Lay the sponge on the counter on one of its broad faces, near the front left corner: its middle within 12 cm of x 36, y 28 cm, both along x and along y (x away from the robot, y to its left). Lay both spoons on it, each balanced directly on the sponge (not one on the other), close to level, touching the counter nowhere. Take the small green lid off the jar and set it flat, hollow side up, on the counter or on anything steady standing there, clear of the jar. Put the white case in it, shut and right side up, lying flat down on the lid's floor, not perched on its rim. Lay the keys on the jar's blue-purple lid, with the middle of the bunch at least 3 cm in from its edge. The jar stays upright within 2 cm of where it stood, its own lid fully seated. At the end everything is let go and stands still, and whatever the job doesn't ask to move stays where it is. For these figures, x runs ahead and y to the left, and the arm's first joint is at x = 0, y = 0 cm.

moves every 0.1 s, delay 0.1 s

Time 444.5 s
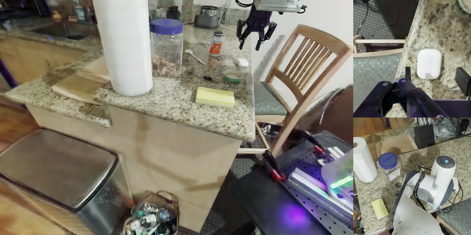C542 R576560429499600501400499500062e632456329

R496505507
R496504506
R497503504
R499501502
hold
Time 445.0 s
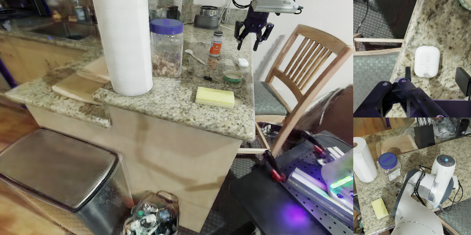C542 R574562431500600500400500498062e630456331

R502498499
R502498498
R502498497
R502499497
R502499497
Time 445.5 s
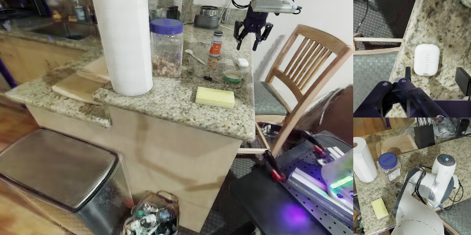C542 R574562431500600500400500498062e630456332

R501499497
R501499497
R501498498
R501498498
R501499498
R500499499
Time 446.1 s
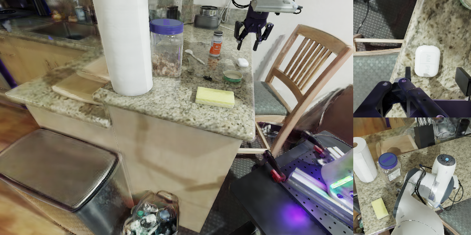C542 R575562431500600500400500498062e630456332

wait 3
R500516500500502500500
R501531502500504500500
R500539503500505500500
R498543506501505501500
R497538506502505501500
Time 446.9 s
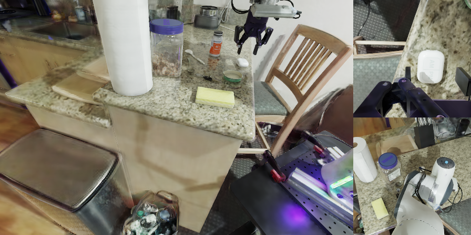C542 R576567430501600498400501498062e629457333

R496531506502504501500
R496522505502504501500
R496515505502504502500
R496510505502504502500
R496507505502504502500
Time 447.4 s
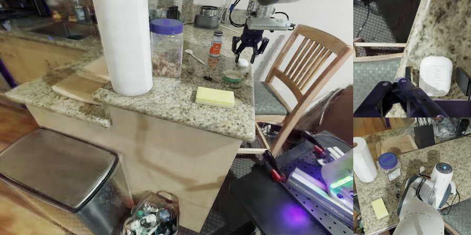C542 R576575430502600498400502499062e627458337

R495506505502504502500
R495506505502504502500
R495506505502504502460
R496506503502503501460
R497505502501502501460
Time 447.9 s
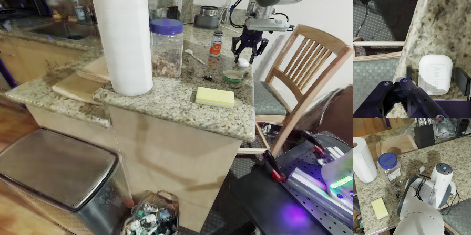C542 R575576431501600499400501501055e627458337

R498502500500501501460
R498501499500500501460
R498501499500500500460
R499501499500500500460
hold
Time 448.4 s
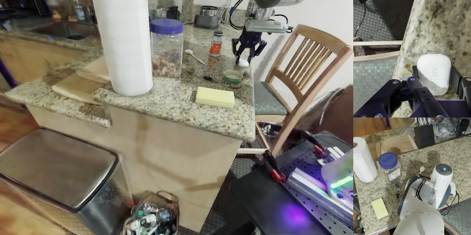C542 R575577432500600500400500503045e627458337

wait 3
R500491499
R500480499
R501466499
R502452500
R503455500
R504465499
R504477498
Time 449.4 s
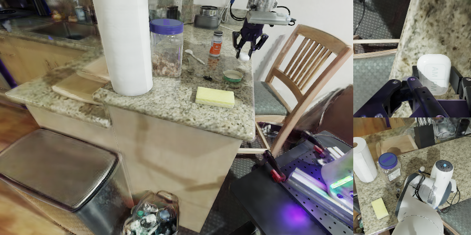C542 R574569432499600501400499502045e628457335

R504486498
R504489499
R504489499
R504489500
R503491501
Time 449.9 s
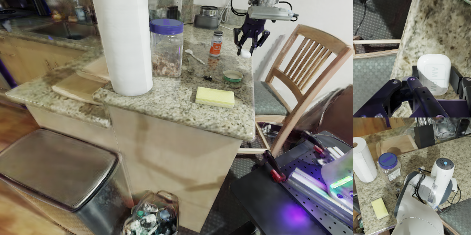C542 R574567431499600501400499502045e629457333

R503494501
R503498501
R502500500
R502502500
R501502500
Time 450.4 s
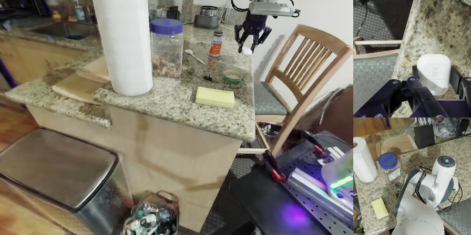C542 R574564431500600500400500503045e629457333

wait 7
R493501488500494500490
R485500475500488500490
R480499466500483500490
R475496459501480500490
R475494455501479501490
R478493457501479501490
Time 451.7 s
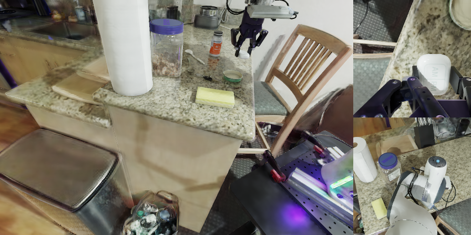C542 R569565423501600499401501489045e630456330

R479495456501479501490
R479497456501478501490
R479498458501479502490
R481504463501482502490
R484508469501485502490
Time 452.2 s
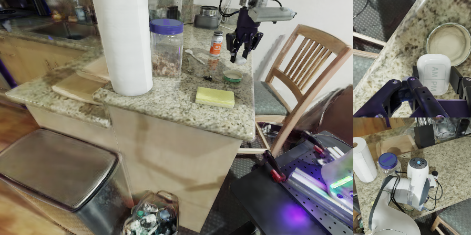C542 R560565408502600499406502466045e631455324

R487511476501487503490
R488511482501489503490
R489509486501491503490
R491508491501494504490
R492508495501495504490
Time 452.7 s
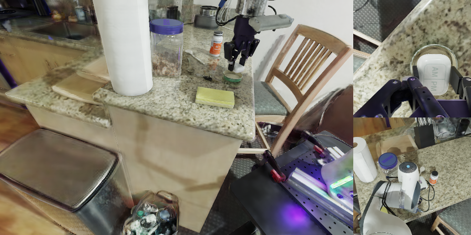C542 R557569400503600499411502455045e632455322

R493508497501496504490
R493509498501497504490
R492510498501497504490
R492510499500498503490
R492507499500498503490
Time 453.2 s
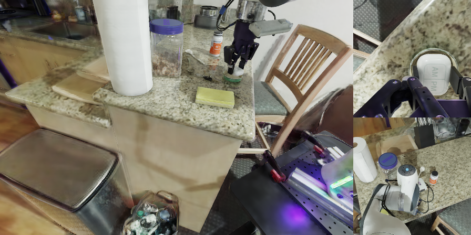C542 R558572399503600500411502454045e632455322

R491505499500498503490
R491503500501498503490
R491502500501498504490
R491502500501498504490
R493502499500498503490
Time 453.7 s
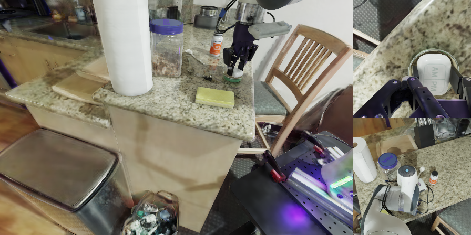C542 R557573399502600500411502453045e631455322

R495501498
R496500499
R498500499
hold
hold
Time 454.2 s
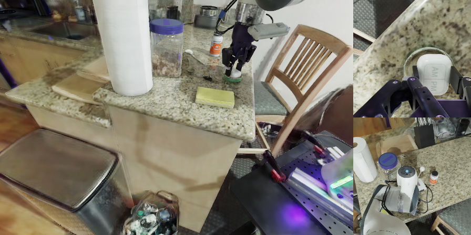C542 R556573399500600500412500452045e631455322

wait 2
R502496501
R504492502
R504495502
R505498502
R505500502
R505500502
R505500502
R504500503
R504499503
R504499503
R503499502
R502499501
hold
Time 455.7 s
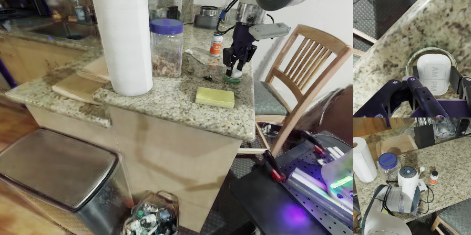C542 R556573399500600500412500452045e631455322

hold
hold
R500499499500500500514
R500499499500500500511
R500499499500500500511
R500499499500500500505
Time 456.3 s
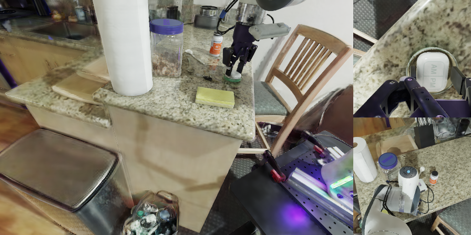C542 R557573400500600500412500452053e631455322

hold
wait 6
R500483500
R499466500500499500500
R486461497500495500493
R473462495500492499493
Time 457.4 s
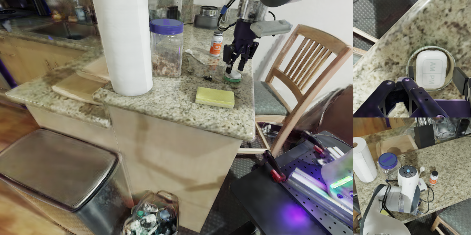C542 R556570399499600500413500452055e632455321

R463470494499490499495
R459484494498490498500
R460495496497491498500
R464503498497493498500
R468506500497494498500
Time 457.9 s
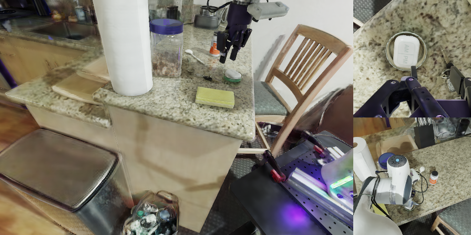C542 R546560396498600502418500442048e632455319

R473506501497495498500
R476504502498496498500
R479503503498497498500
R481502502498497498500
R483502502498497498500
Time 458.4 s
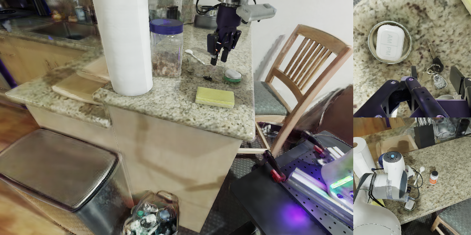C542 R538562395498600501422499438048e628456323

R484502502498497498500
R484503502499497498500
R487502502499498498500
R489502502499499497500
R492501503
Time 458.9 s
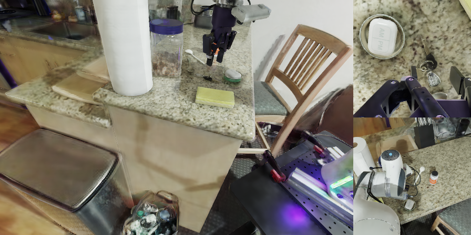C542 R535562395498600501423499436048e626456325

R493501504
R494501504
R495501504
R495501504
R497501504
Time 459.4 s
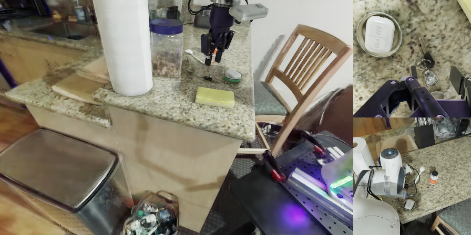C542 R534562395499600500424499435048e625456326

R499501503
R501501502
hold
R502499500
R502499499
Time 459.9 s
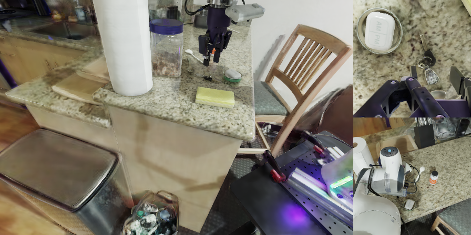C542 R533563396501600500424500435048e623457328

R501499499
R501499499
R501499499
R502499499
R502499499
R502499499
R500513500
R499528502
R499537502
R497543503
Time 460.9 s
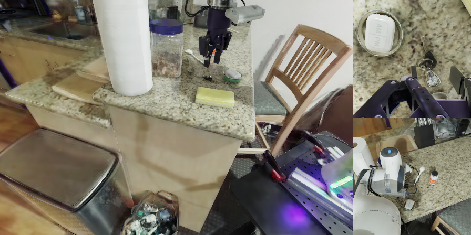C542 R533565396501600499423501436048e622457328

R496539504
R495532503
R495522503
R495515503
R496510503
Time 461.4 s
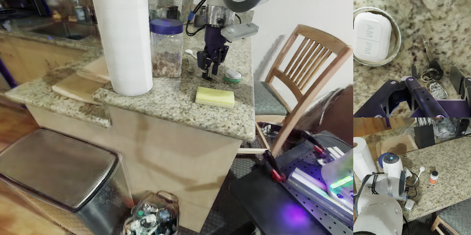C542 R533575396502600499424501436048e619458332

R496508502
R496507502
R497507502
R497507502501500502460
R497507502501500502460
R497507502501500502460
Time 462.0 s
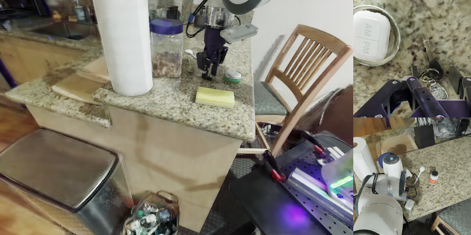C542 R533576396502600499424501436041e619458332

R498505501500500502464
R499505500500500501467
R500505499500500500467
R501505499499500500467
R501505499
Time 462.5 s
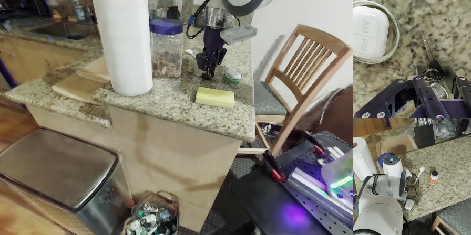C542 R532576397500600500424500436033e619458332

R501505499
R501505499
R501505499
R501490499
R501475499
R501456499
R501437499
R501442498
R501455497
R502472496
